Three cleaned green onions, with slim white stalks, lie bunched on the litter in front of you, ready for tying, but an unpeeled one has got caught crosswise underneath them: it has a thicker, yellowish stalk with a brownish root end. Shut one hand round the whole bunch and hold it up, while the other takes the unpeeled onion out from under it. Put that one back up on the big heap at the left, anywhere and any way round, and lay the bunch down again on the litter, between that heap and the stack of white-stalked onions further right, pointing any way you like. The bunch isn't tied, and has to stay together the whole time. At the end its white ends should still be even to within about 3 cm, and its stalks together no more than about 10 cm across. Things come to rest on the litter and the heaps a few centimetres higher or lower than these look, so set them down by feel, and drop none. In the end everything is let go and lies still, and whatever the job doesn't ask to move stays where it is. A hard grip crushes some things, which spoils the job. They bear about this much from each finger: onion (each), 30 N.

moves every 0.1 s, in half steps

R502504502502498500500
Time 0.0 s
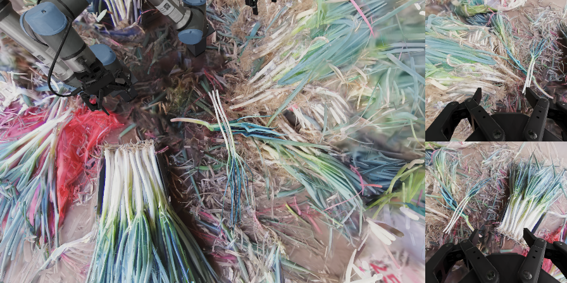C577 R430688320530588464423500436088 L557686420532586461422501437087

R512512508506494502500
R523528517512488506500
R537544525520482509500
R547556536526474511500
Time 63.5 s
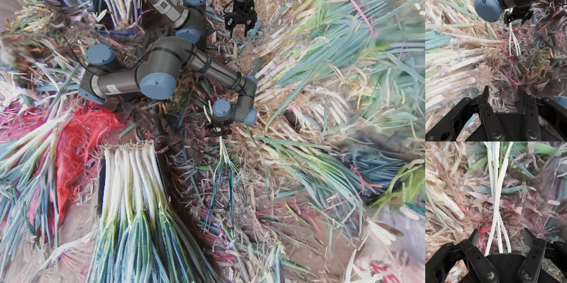C577 R519812342501600500403501476088 L537732427502597476400500492061

R494514512
R498506502
R498506502
R498506502
R498504502
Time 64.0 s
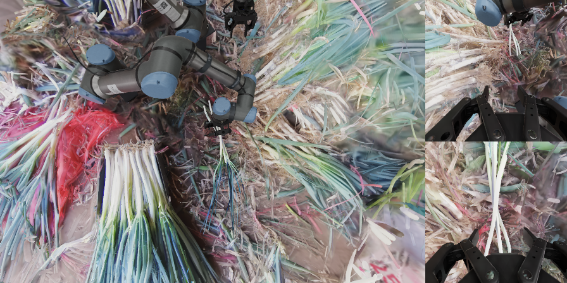C577 R518813343500600500403500477088 L537732427502597476400500492061

hold
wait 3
R498512498
R496524498
R494534498502500498500
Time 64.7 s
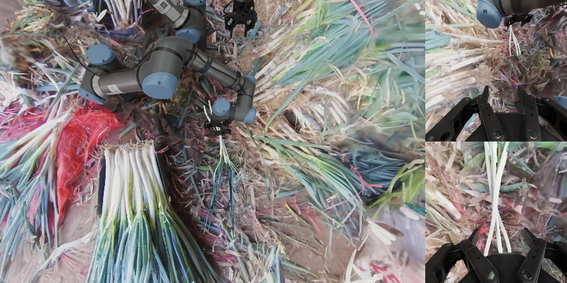C577 R518815343500600500403500477088 L537732427502597476400500492061

R494534496
R496520496
R496520496
R494524496
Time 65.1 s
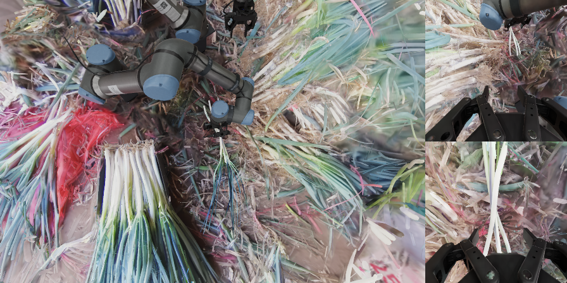C577 R517820342501600500403501477088 L537732427502597476400500492061

R492534496
R494526496
R492520496
R490518494
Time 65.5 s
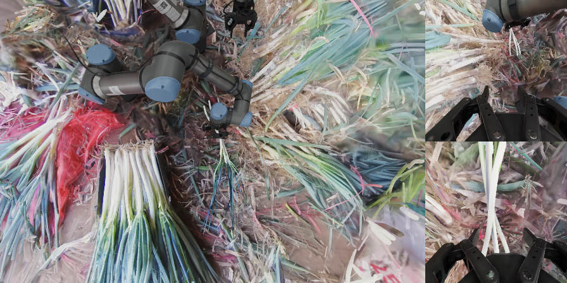C577 R516825342501600500403501477088 L537732427502597476400500492061

R480514489
R475508485
R478502489
R480496489
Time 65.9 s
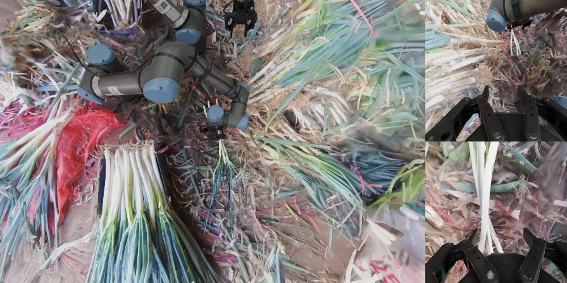C577 R512827340500600500403500477088 L537732427502597476400500492061

R478496487
R482494487
R484494487
R484494489
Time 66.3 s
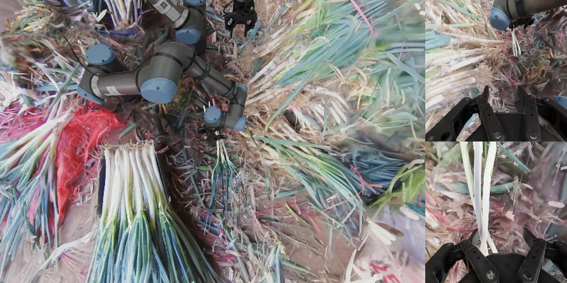C577 R509827339500600500403500477088 L537732427502597476400500492061

R490484494
R506474500
R514472502
R512470502
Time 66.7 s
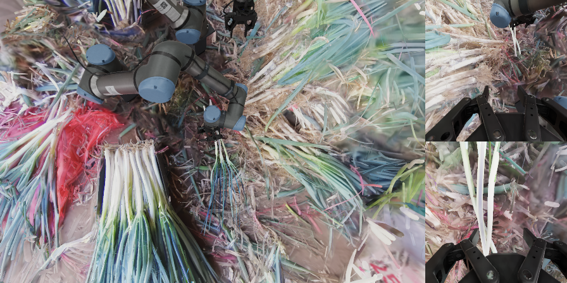C577 R509824338500600501403500477088 L537732427502597476400500492061

R506466500
R506460500
R506460500
R506462502
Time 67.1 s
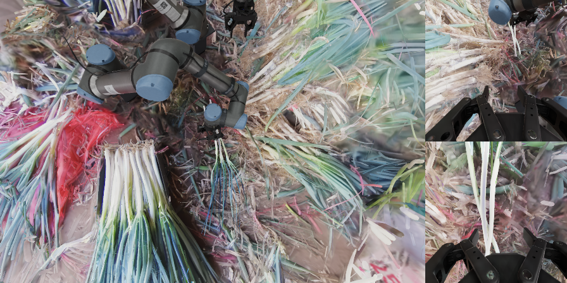C577 R509818339500600501403500477088 L537732427502597476400500492061

R506462502
R506468500
R504466500
R504464500
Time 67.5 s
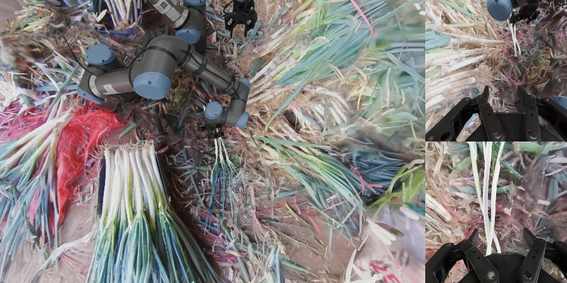C577 R510813339500600500403500477088 L537732427502597476400500492061

R502460500
R502462498
R504460498
R504460498
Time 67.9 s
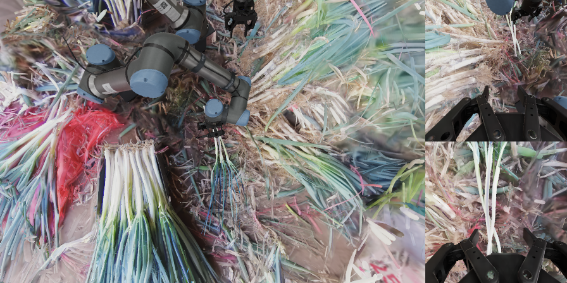C577 R510807339500600500403500477088 L537732427502597476400500492061

R502460498
R502468498
R502480500
R502490500
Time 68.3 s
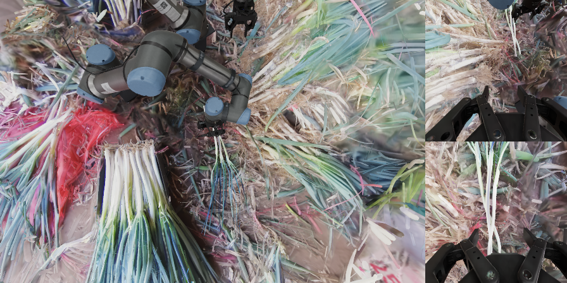C577 R510803339500600500403500477088 L537732427502597476400500492061

R502494500
R502494498
R502494498
R500496500
R500498500
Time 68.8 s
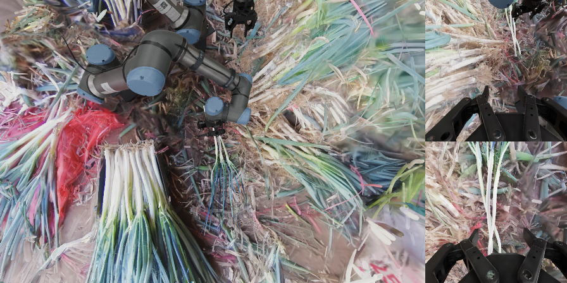C577 R510802339500600500403500477088 L537732427502597476400500492061

hold
hold
hold
hold
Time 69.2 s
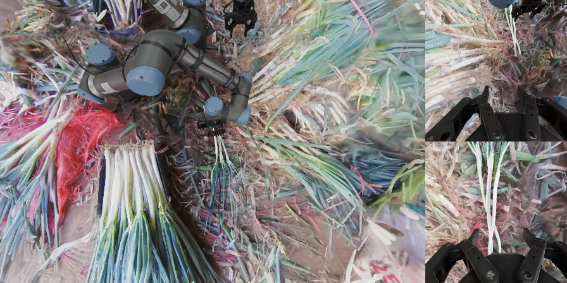C577 R510802339501600500403501477088 L537732427502597476400500492061

hold
hold
hold
hold
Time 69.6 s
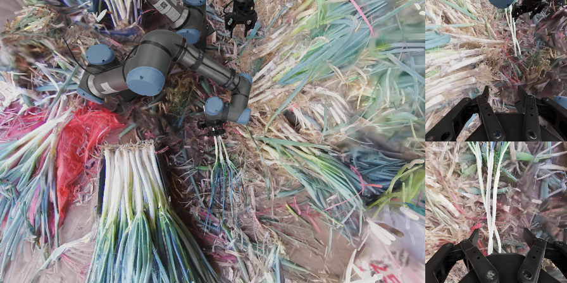C577 R510802339501600500403501477088 L537732427502597476400500492061

hold
hold
hold
hold
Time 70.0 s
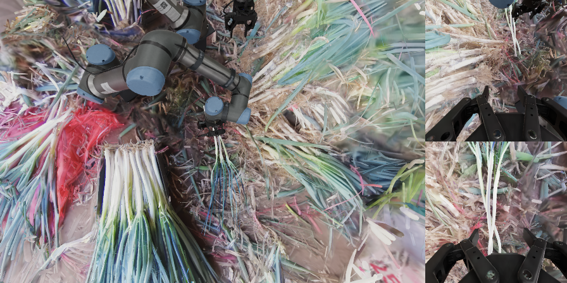C577 R510802339501600500403501477088 L537732427502597476400500492061

done
